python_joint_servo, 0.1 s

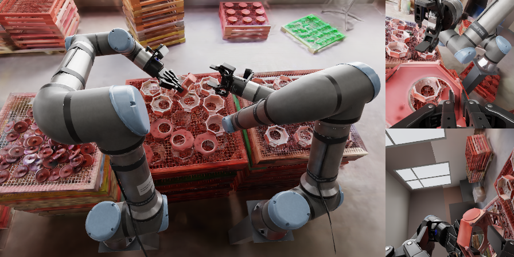R joints -71 -117 -124 61 129 97, 550 -84 309, 54 84 -1, -12 7 -99, 87. L joints -83 -110 -83 -121 46 121, 501 41 280, -42 -75 -51, -90 27 34, 14. Camera -123 26 954, 53 -3 -85, -6 -100 0
right.servo_j([-1.242, -2.046, -2.170, 1.068, 2.249, 1.698])
right.gripper.move(0.087)
left.servo_j([-1.448, -1.924, -1.446, -2.116, 0.798, 2.114])
left.gripper.move(0.014)

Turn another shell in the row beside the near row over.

right.servo_j([-1.143, -2.062, -2.117, 1.039, 2.222, 1.701])
right.gripper.move(0.088)
left.servo_j([-1.371, -2.229, -1.235, -2.693, 0.688, 2.772])
left.gripper.move(0.000)
